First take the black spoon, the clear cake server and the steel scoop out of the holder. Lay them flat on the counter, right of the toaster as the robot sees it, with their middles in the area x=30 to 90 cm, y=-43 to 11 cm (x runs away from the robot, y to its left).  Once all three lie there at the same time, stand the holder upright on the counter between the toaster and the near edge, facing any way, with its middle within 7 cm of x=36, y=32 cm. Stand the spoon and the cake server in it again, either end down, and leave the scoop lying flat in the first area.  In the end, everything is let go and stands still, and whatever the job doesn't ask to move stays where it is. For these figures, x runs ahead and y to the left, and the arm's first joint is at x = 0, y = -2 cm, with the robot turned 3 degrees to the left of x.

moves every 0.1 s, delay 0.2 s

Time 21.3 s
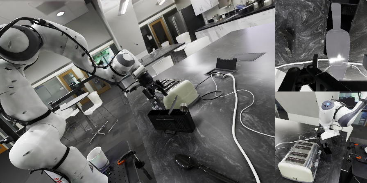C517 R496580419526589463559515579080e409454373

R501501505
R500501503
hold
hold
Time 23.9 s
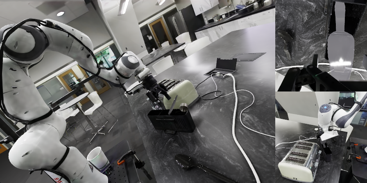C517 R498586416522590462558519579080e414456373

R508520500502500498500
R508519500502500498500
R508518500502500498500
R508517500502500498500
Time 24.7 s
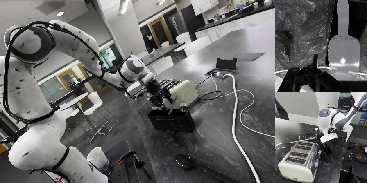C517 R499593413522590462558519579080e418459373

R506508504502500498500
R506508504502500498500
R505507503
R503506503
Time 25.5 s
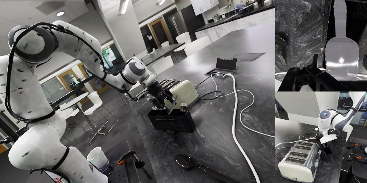C517 R501596413523590464558517580080e420460374

hold
hold
hold
R499500498
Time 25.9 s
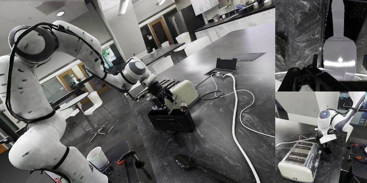C517 R501596414524590464558516580080e421460374

R499500498
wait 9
R499500499500500500460
R499500500500500500460
R499500500500500500460
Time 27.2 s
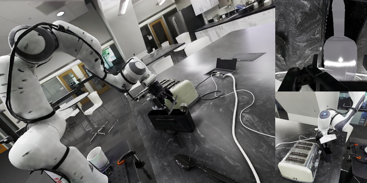C517 R501596414524590464558516580079e421460374

R499499500500500500460
R499499500500500500460
R499499500500500500460
R499499500500500500460
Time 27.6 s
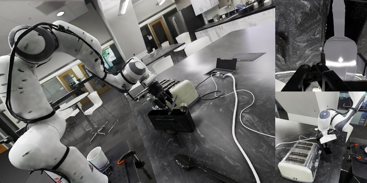C517 R501596414524590464558517580057e421460374

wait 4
R504477500
R509455501
R513434501
R517420501
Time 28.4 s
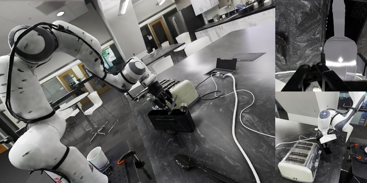C517 R501594414523590464559517579057e419459374

R512421497503499502490
R507427494506501504490
R493456488511503508490
R483481484515505511490
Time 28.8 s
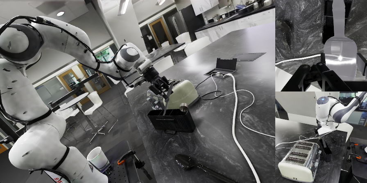C517 R505574415523591464560516578057e410455372

R474505480518506513490
R470518478519507513490
R471526479520507512490
R472529480520507511490
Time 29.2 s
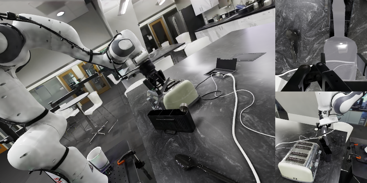C517 R499567411509597476564512576057e402451368

R481521485516505506490
R484523486515505505490
R484526487515505505490
R485526487514505505490
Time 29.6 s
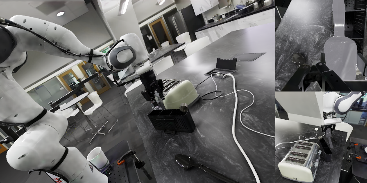C517 R489576407495600494569508571057e399451366

R486531485513505505490
R487534485513505505490
R487539486514505505490
R488543487514505505490
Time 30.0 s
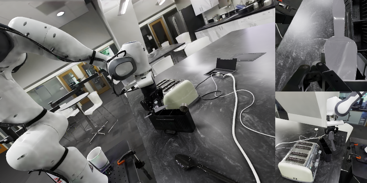C517 R481585404486599507573505568057e400451365

R490545487513506505490
R491547486513506505490
R498535489509504503490
R499536489509504503490
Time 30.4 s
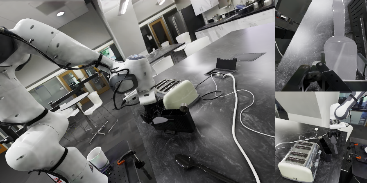C517 R474596401479596521577503563057e404452364

R498537490509504503490
R496540489510504503490
R499535489508503502490
R502533490506503501490
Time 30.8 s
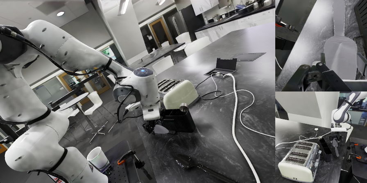C517 R470606399475592531580502560057e413455363

R505530492504502500490
R508527494504502499490
R510524495503501498490
R511521496503501498490
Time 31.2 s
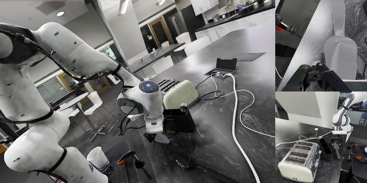C517 R466615397472589537582502558057e420458362

R511518496502501498490
R511517497502501498490
R512516497502501498490
R511515496502501498490
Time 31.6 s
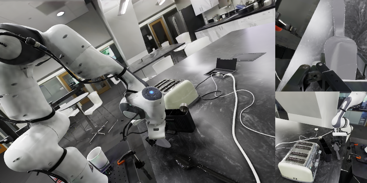C517 R465620397471588538582502557057e425461362

R511515496502501498490
R512512496502501497490
R512509497502501497490
R512507497502501497490
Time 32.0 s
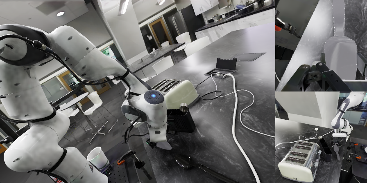C517 R465622397470587539582502557057e428463361

R512505497501501497490
R512505497501501497490
R512505497501501497490
R510505498
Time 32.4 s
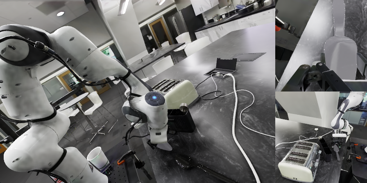C517 R465623397471587540582502557057e429463361

R506504498
R503503499
hold
hold
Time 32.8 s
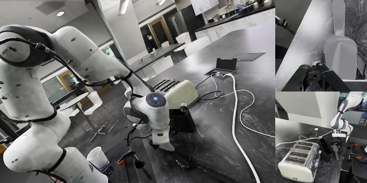C517 R468624396473587541583499556057e430464360

hold
R499498500
hold
hold
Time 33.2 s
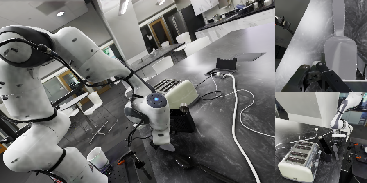C517 R468625396473587541583499556057e431465360

hold
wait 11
R499502500
R500504500
R500506501
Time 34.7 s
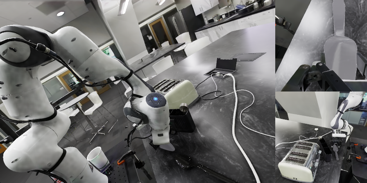C517 R468624396473587541583499556057e431464360

R501508501
R501510501
R501512500
R501514500
R501515501
R502516501
R502516502
R503516502
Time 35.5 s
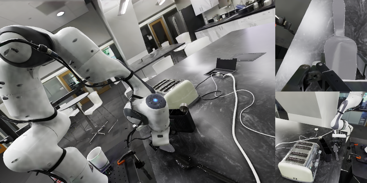C517 R467626395473587541583500555057e431465360

R504516503
R505514503
R506513504
R506513504
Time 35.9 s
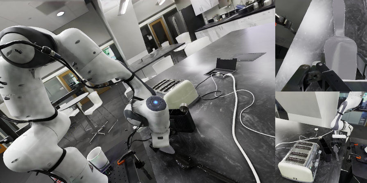C517 R466627395473587541583500555057e433466360

R505513504
R505513504
R505513504
R505513503
R500500500
R500500500
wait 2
R500499500500500500523
R501497500500500500523
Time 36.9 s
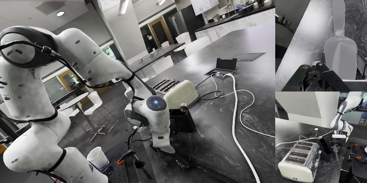C517 R467627395474587541583499556057e433466360

R506477497501503501523
R512458494502506501517
R520446494505513503507
R525440494507519504500
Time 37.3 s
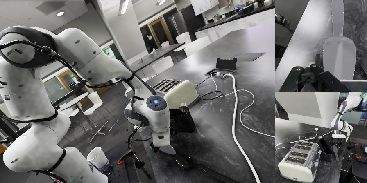C517 R468626395474587541583499555077e432465359

R527445495508523505500
R526453497509524506500
R525461499510525507500
R525466501510525507500
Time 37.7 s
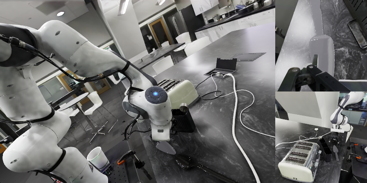C517 R477613394481584550592497540080e424460358

R526468501510525507500
R527468501510525507500
R527467501511525507500
R527466501511525507500
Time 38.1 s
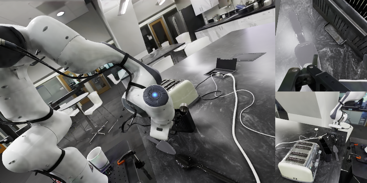C517 R486605393492579561599498516080e421458356

R527465501511525507500
R527465501511524507500
R527465501511524507500
R528465501511524507500
